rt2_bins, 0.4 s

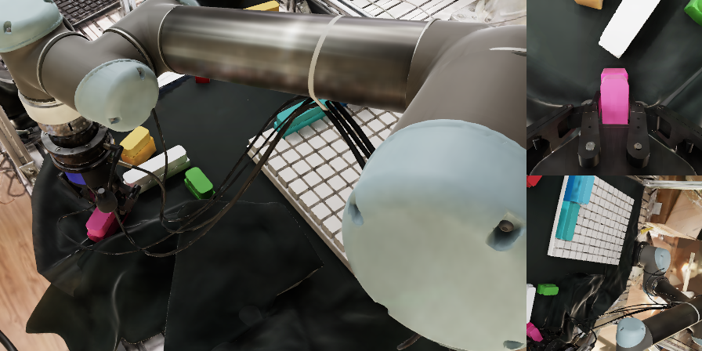R 626 301 34, 0 0 -100, -85 -53 0, 36. Camera 133 387 716, 45 -40 -80, -65 -76 2

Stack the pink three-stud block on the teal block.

0 128 128 137 128 128 128 255
